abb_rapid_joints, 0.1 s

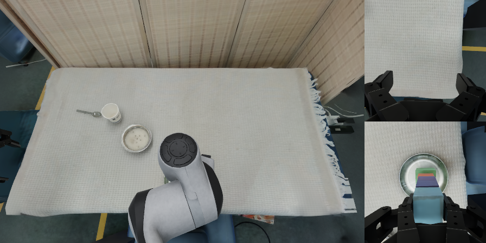R joints 16 -18 15 -156 7 138 75, 337 -57 185, 0 0 -100, -100 10 0, 33. L joints 10 -36 16 -149 9 114 63, 322 414 318, 2 -2 -100, -100 -3 -2, 85. Camera 240 -74 858, 40 3 -91, 7 -100 0
T_ROB_R: MoveAbsJ [15.5,-18.1,15.2,-155.6,7.5,137.9,74.9], vmax, fine, tool0;
T_ROB_R: g_MoveTo 32.7;
T_ROB_L: MoveAbsJ [10.0,-36.5,15.9,-148.7,9.0,113.6,62.6], vmax, fine, tool0;
T_ROB_L: g_MoveTo 85.0;

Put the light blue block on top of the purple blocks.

T_ROB_R: MoveAbsJ [15.4,-17.7,15.4,-155.7,7.3,138.3,75.1], vmax, fine, tool0;
T_ROB_R: g_MoveTo 0.0;
